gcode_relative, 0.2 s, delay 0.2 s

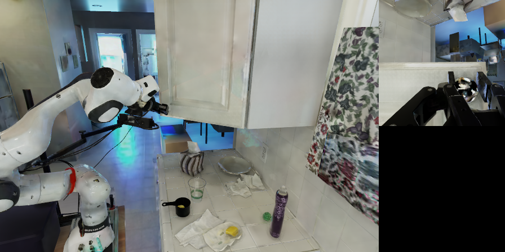R 335 -32 511, 61 60 -52, -70 71 1, 34. Camera 173 -894 769, 29 89 -35, 95 -31 0

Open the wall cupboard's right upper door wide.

G91 G1 X-12.4 Y-23.0 Z-0.8 A0.1 B0.0 C4.5 S0.5
